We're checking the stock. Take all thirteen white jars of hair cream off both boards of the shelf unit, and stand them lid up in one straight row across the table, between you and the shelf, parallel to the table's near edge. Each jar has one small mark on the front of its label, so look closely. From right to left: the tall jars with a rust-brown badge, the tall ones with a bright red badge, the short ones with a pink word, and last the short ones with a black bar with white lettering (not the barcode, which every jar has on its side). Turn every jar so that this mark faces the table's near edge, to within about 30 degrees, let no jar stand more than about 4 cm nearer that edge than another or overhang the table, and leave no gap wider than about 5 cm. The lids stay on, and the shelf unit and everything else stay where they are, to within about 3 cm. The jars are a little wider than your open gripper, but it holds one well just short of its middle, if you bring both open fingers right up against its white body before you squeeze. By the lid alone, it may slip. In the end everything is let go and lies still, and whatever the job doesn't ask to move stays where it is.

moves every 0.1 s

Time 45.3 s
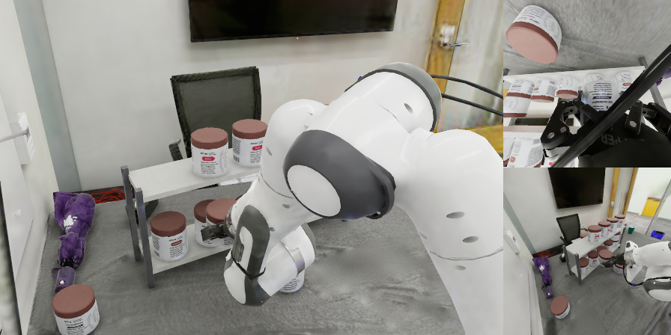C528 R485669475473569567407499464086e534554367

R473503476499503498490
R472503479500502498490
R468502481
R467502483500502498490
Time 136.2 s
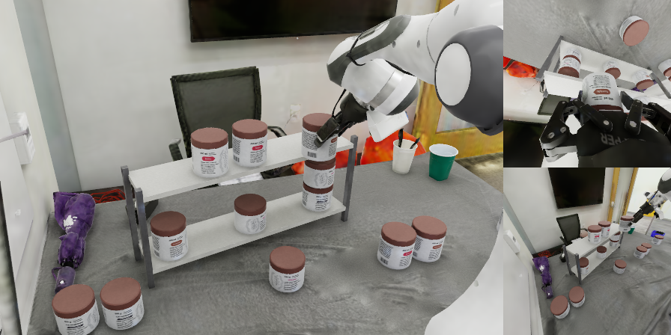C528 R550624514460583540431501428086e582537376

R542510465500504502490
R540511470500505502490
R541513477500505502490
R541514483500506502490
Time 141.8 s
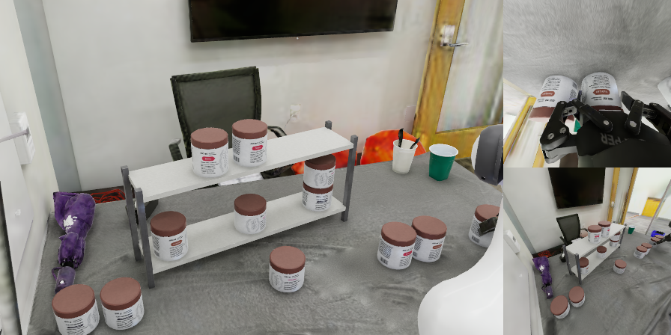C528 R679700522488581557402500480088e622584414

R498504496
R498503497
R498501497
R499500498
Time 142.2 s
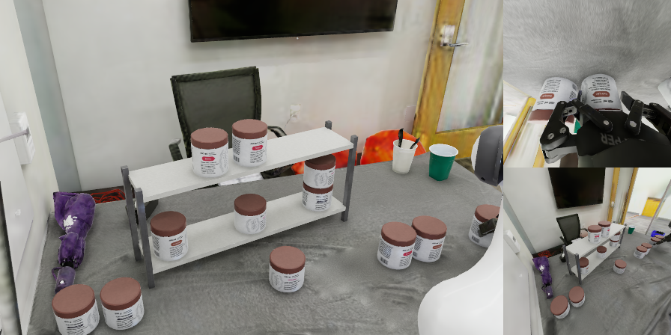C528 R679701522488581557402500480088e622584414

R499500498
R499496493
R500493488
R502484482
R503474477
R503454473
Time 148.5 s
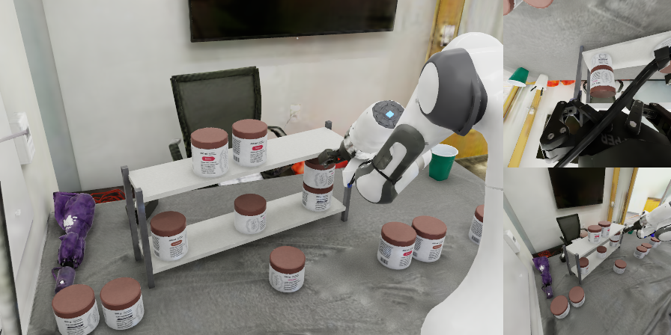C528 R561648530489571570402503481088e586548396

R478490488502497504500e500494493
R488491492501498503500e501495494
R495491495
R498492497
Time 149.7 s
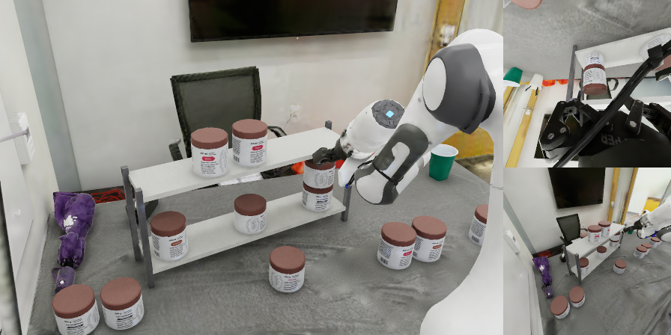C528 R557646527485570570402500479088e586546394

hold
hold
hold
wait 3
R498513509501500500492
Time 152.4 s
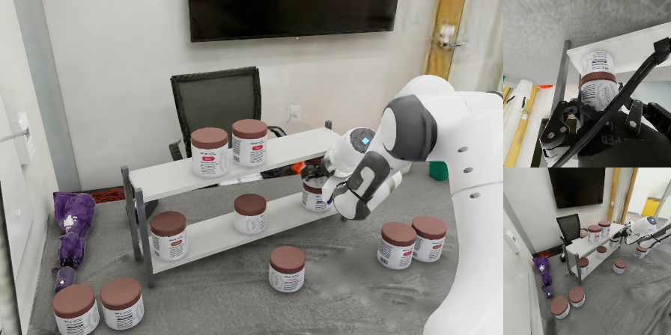C528 R553670548486569571402500480086e581570415

R500504505500499499460
R500503503500499499460
R500502500
R502498495
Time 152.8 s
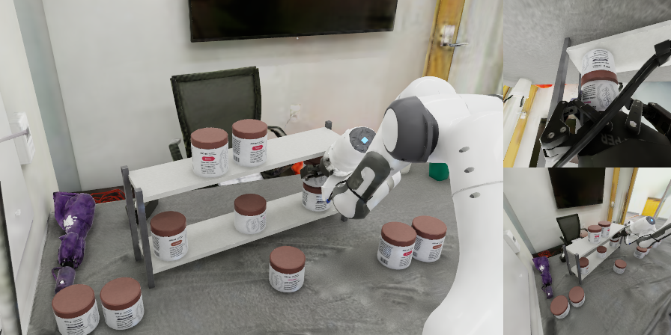C528 R552670549485569571402500479086e581571416

R503494490
R504490486
R505487482
R505487482
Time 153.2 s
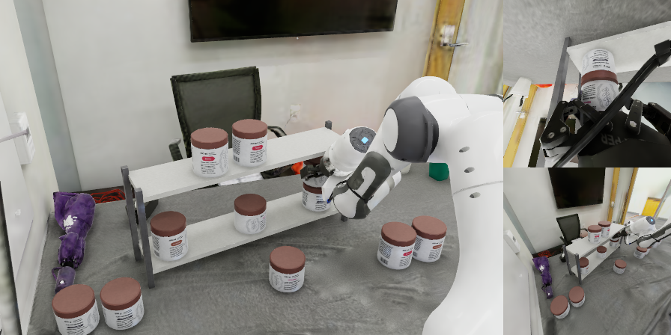C528 R552670549485569571402501479086e581571416

R505487482
R505487483
R504487484
R503487486
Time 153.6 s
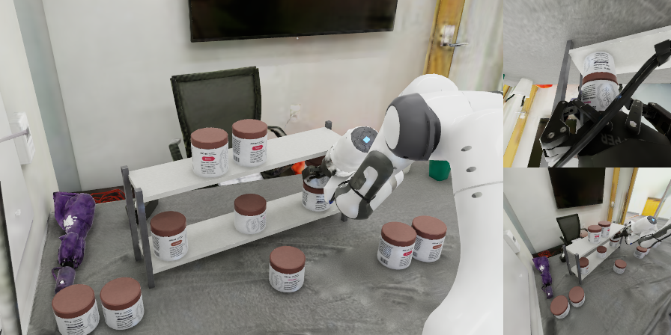C528 R554670547486570570402502479086e582569415

R501488490
R498490493
R497495497
R497499499
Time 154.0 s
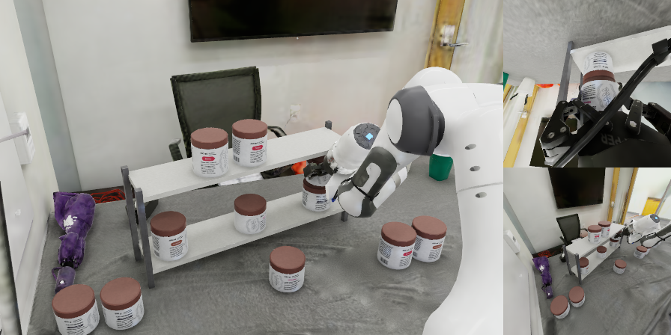C528 R554666544486570570402501480086e581565412

R498502501
R499503503
R500502504
R500501504
R500501504
R500501504
R500501504
R500501504
R500501504
R504501490
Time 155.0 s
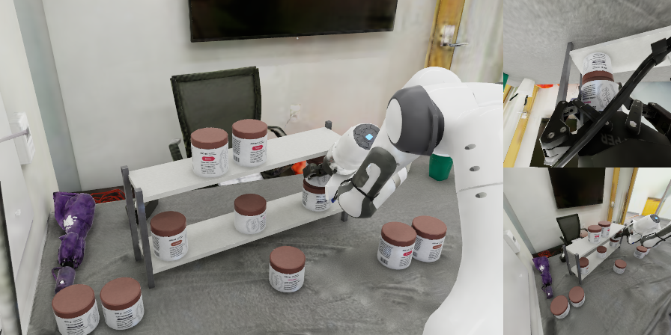C528 R554666544486570570402500480086e581565412

R508501475
R511502462
R509502449498502500490
R507498442498503501490
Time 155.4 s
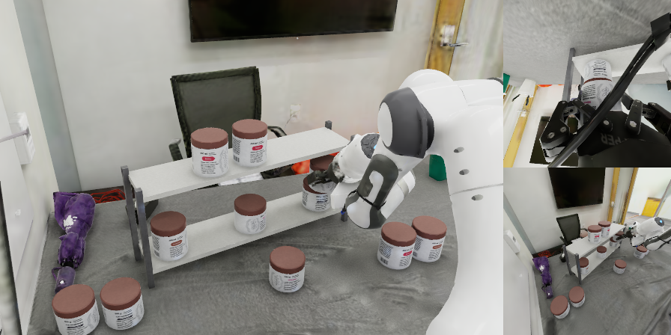C528 R556669537484568571402501478086e576564410

R505494440498505501490
R497493439498507500490
R490495440498509499490
R485496442498509499490
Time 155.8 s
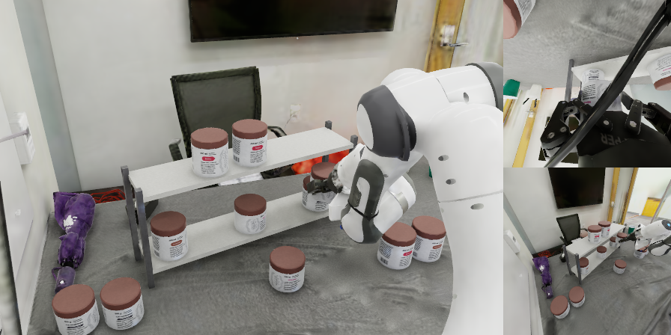C528 R554668525488568572401499484086e565558403

R476498446498510499490
R473500451498511498490
R474500457498512498490
R472501461498512498490
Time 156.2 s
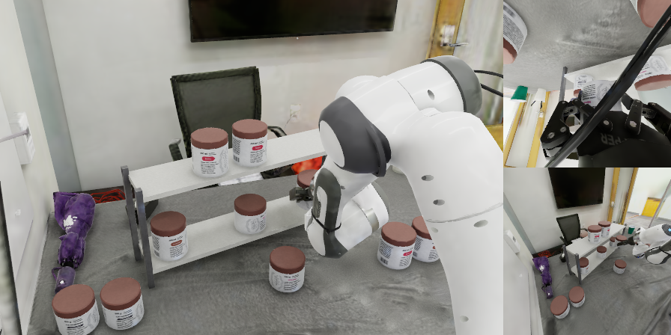C528 R542668513495567574400497495086e549556392

R473505465497513497490
R476507469497513496490
R476509471497513496490
R475509473498513496490
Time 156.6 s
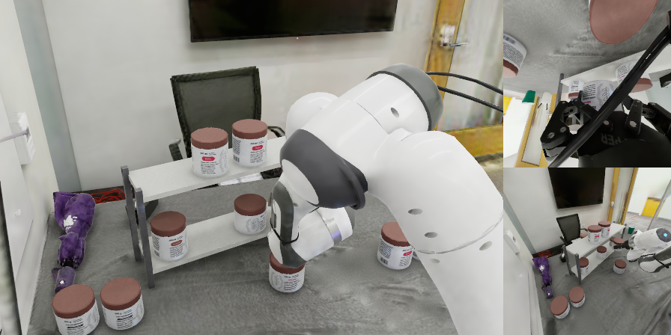C528 R531668505502568573400498505086e536558380

R476509475498514497490
R475509477499515498490
R473508480499515498490
R473507483500515497490
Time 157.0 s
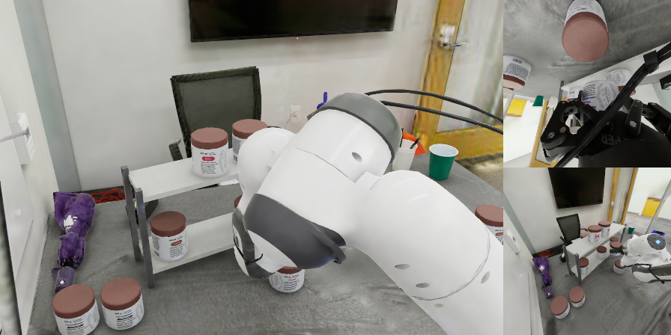C528 R518671495512570570402498519086e522566362

R473507484500516497490
R473507484501516497490
R475507484501516497490
R478512482501515497490
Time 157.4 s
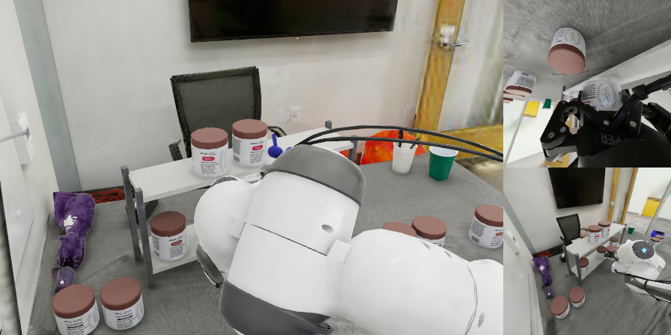C528 R505673488521571568405499531086e513577347

R482518481501514497490
R486521480501514498490
R493527479501512498490
R500532479500511498490
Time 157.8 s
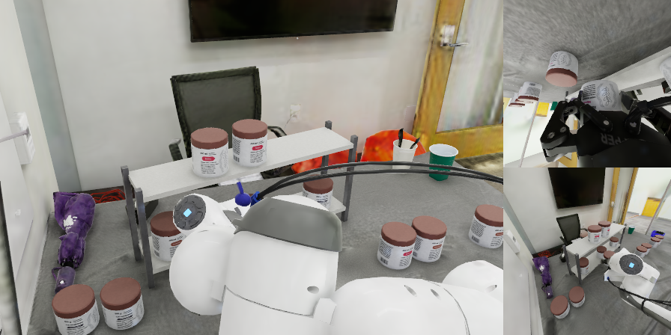C528 R496679481528569566408498540086e509587338

R505535479500510498490
R511540478499508498490
R516544477498507498490
R519545477498506498490
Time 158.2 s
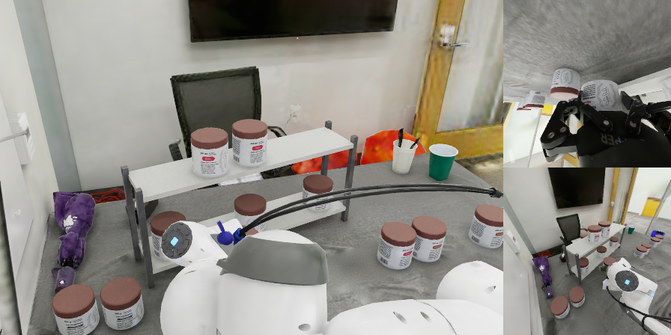C528 R494690474531568566410499544086e508595333

R521544480498505499490
R521543483498504499490
R519536490498503499490
R518530495499503500490
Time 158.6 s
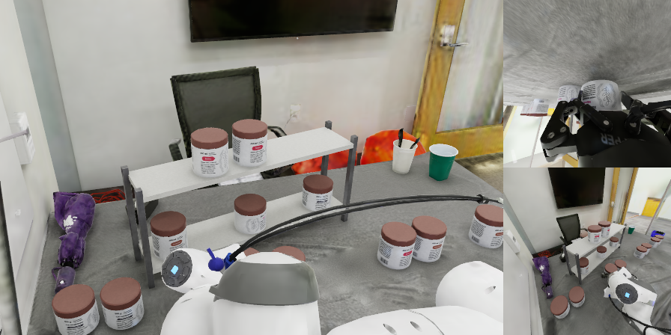C528 R496702468533569565411500545086e507601331

R516521500499503500490
R515516502499503500490
R514511503498503500490
R514508503498503500490
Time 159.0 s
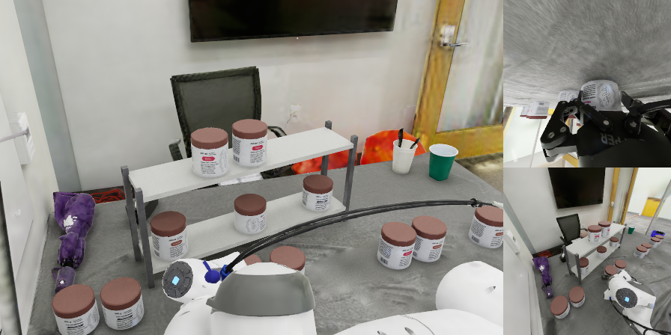C528 R496705468533568566410500544086e507604331

R515506503498504501490
R515506503498504501490
R516506503497504501514
R516506503497503500500
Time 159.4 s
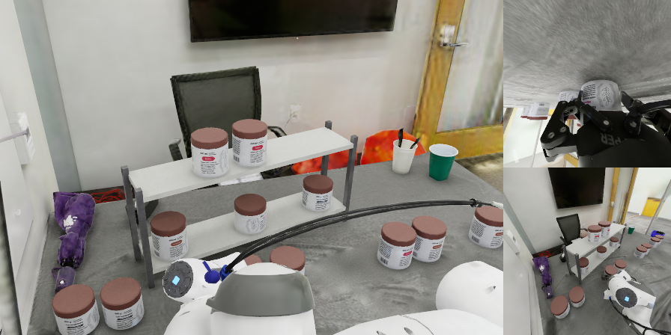C528 R496705468533568566411499545086e507604331

R514505503497503500500
R510504500
R506504497
R504504495
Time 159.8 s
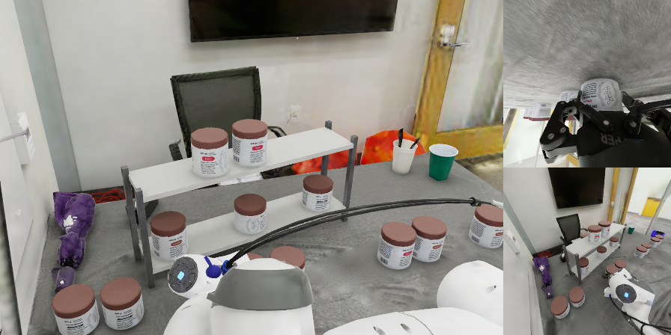C528 R499706470534569565412499548088e506604333

R503504495
R503504495
R503504495
R502503495
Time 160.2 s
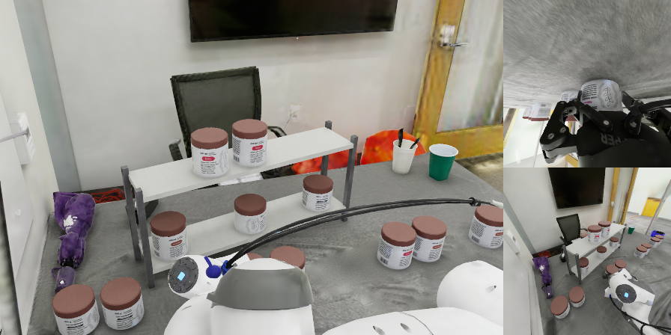C528 R499706469534569564412500547088e506604333

R499498492
R496492489
R493483484
R490474479
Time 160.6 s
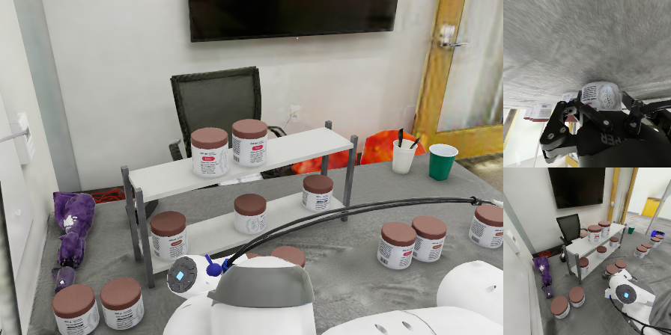C528 R498706467534570563412500548088e507603332

R489458477
R490444478
R491436479
R493433479
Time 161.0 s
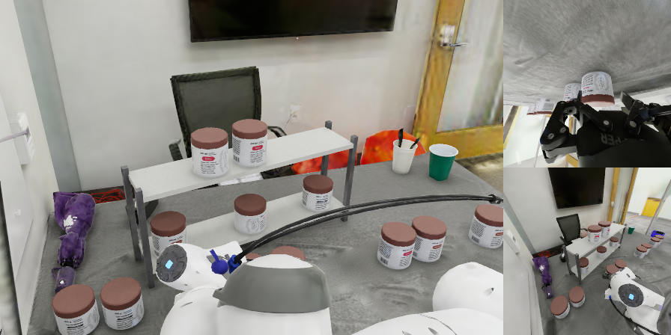C528 R495693462534570563412500548088e509596325

R494433479
R494434479
R496451484
R498469489
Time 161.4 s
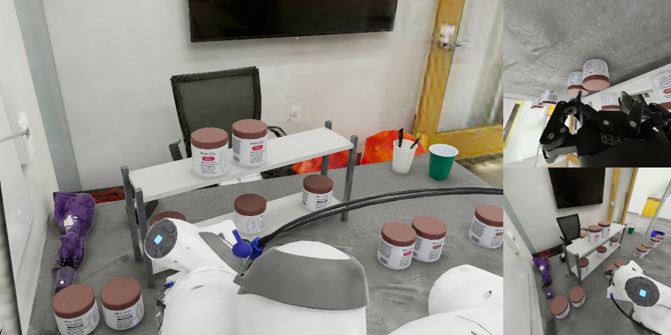C528 R493678457534571562412500548088e514587318

R500483494
R501488498503499498500
R500488500503499498500
R497488500503499498500
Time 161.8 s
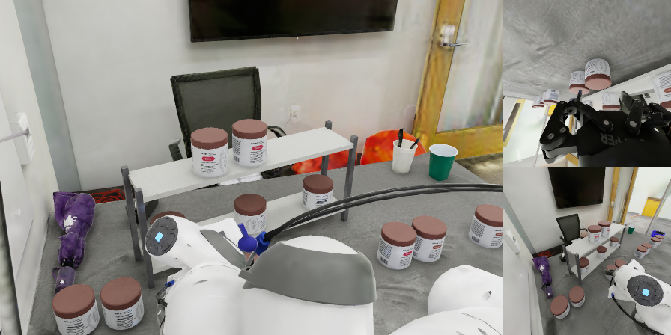C528 R494677457534571562412502547088e515585318

R496488499503499500500
R497491499
R499495498
hold
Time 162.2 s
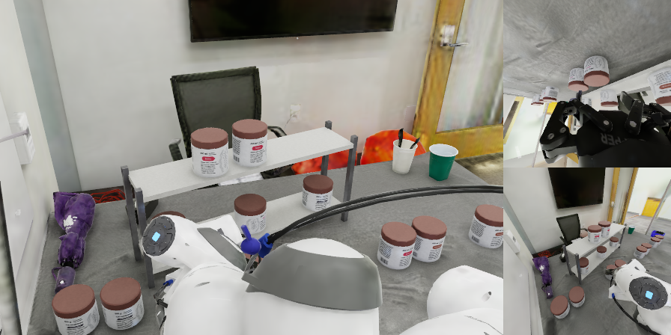C528 R493675456534569563411501546088e515584316

hold
hold
hold
R498500501
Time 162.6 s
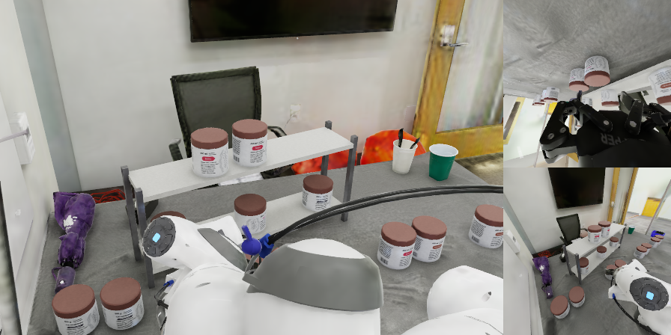C528 R493674456534569563412500547088e515584316

R498500501
R498500502
R499500502
R499500502
R499500502
R500500504e498501503
R502500511501498498500e497499509
R505499522501496497500e495495519
R508498535501494496500e493490532
R510500545500492495500e493485544
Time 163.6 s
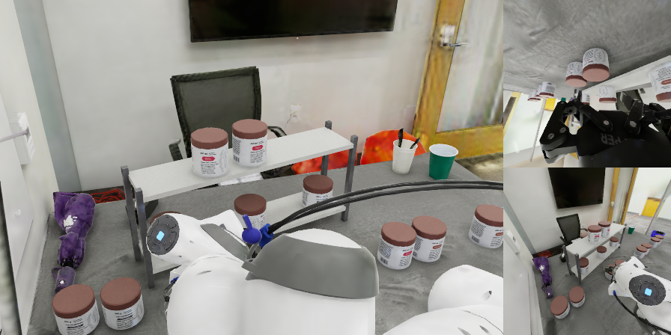C528 R495672463534566567410503543088e514583321

R510503551499489495500e494480556
R507504555498487496500e497476564
R504505556497485498500e502474569
R502505555495483499500e508473572
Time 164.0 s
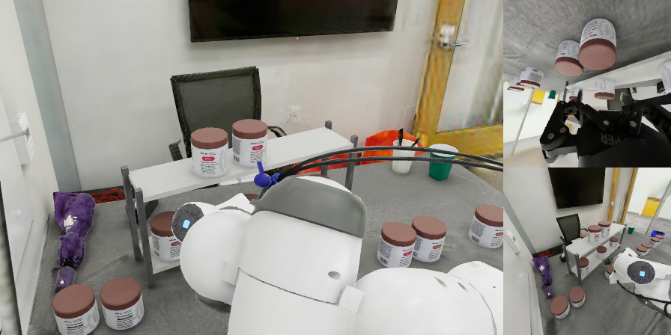C528 R499671480528563573405508529088e513577337

R501504552494481500500e514472573
R500503547494480501500e520472572
R501501541494479502500e525473569
R502499535494479503500e529474564
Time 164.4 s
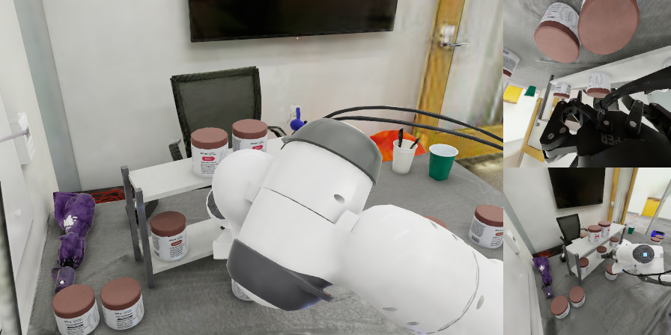C528 R501670494511566575401508508088e518570357

R503497528494480504500e532477558
R503496522494481504500e532480550
R503496516495484504500e530483542
R503497511496486503500e526488533
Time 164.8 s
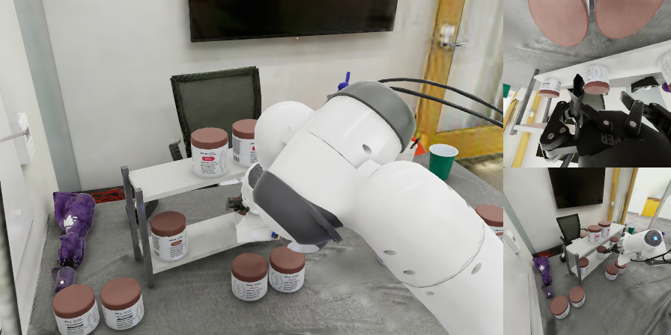C528 R503667501492569572401501489088e527563372

R501500507497488501500e519492524
R499504503498491499500e512497517
R499507502499494497500e505501510
R498510502500496496500
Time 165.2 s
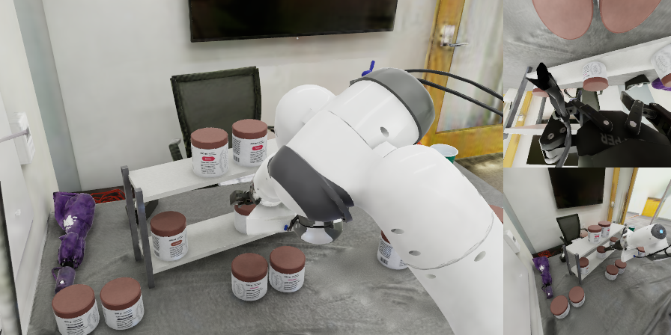C528 R504664502484570570402496482088e532560377

R498512501500497495500
R499513501500498495500
R500513502500498495500
R502512503500499495500
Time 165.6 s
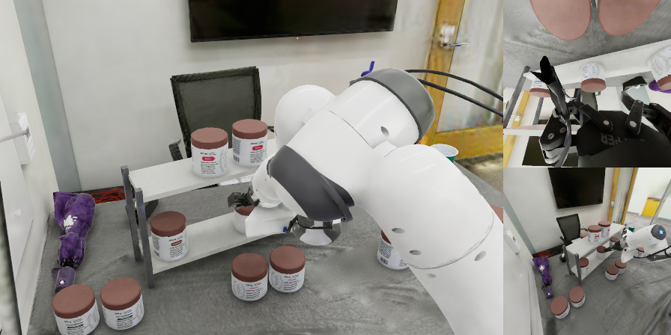C528 R502665501483570569402497479088e532560377

R504510505500500496500
R503507506
R502504505
R500501504
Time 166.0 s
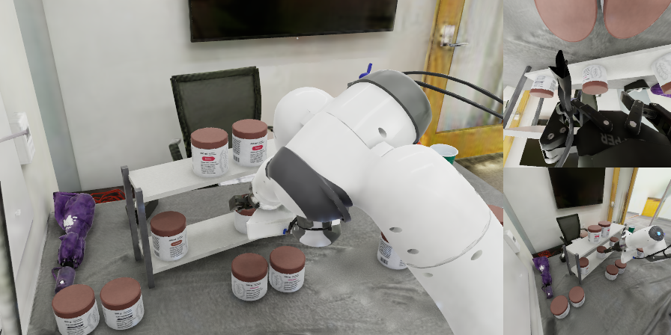C528 R503667502485571569402500479088e532561378

R499500502
hold
hold
hold
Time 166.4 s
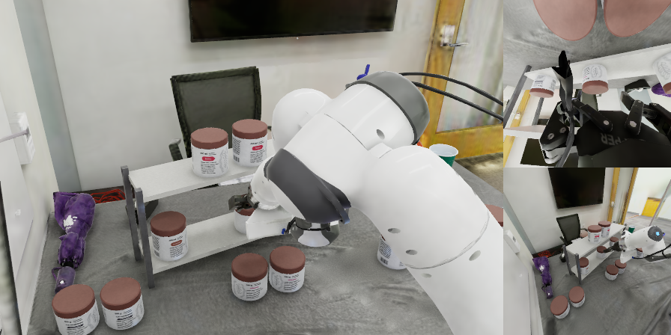C528 R503667503486571569402501479088e532561378

hold
hold
R499513506500500500492
R498526512500500500492
R497537519500500500494
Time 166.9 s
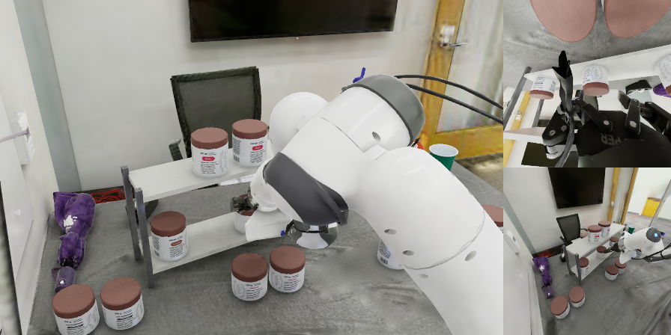C528 R503670504487571569402501480080e530564380

R496544525500499500506
R494545529501499501506
R492543530501498502506
R490534533501498503500
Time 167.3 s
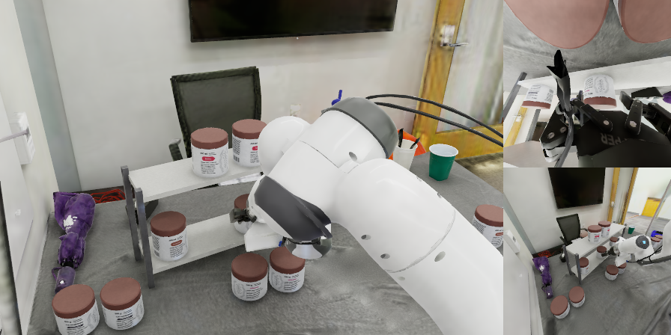C528 R503683511489572569402503481086e527574387

R488525534501498503500
R488514533501498503500
R490506530501499503500
R492502521
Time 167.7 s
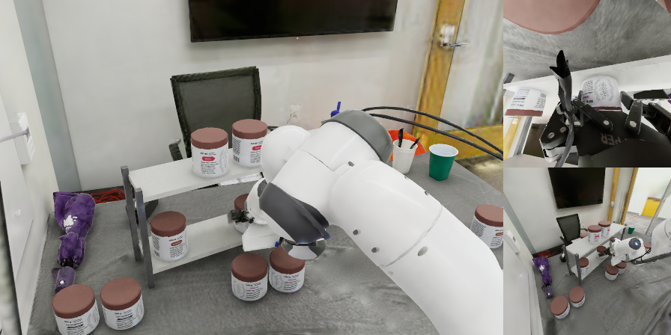C528 R501688519487571569402500481086e529581394

R495500512
R497501506
R497501502
R498501501
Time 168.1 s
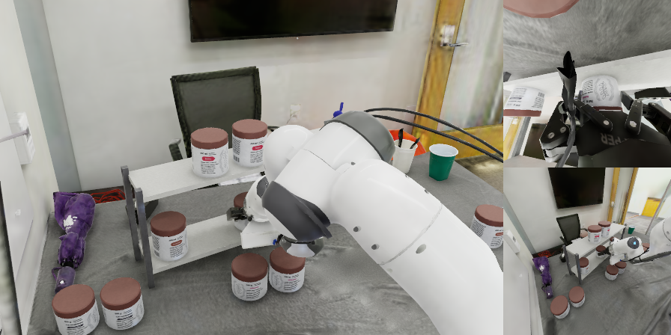C528 R500688521486571570402500481086e530582396

R498501501
R498501501500499500460
R498501501500500500460
R499500500500500501460
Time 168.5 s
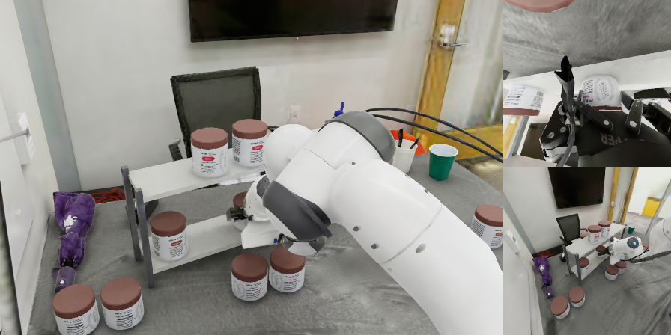C528 R500688521486571569402501479086e530582396

hold
R501492494
R503484488
R504477482
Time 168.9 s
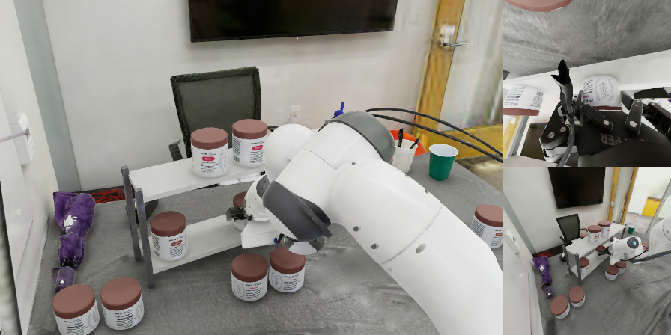C528 R500688521486571569402501479086e530582396

R506469476
R506470478e502468479
R506472482
R506476486
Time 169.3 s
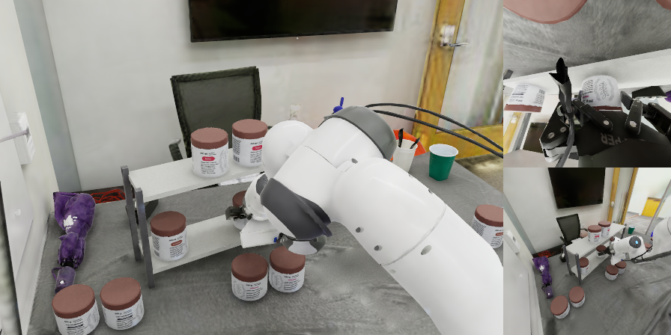C528 R500685518486571569402501480086e530579393

R507481489
R506483490
R504483490
R503485491
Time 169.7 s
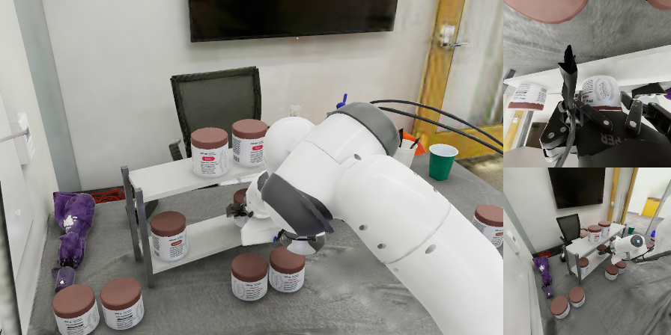C528 R500682517486570570402499480086e530576392

R505490491
R506496494
R507501497
R504503500
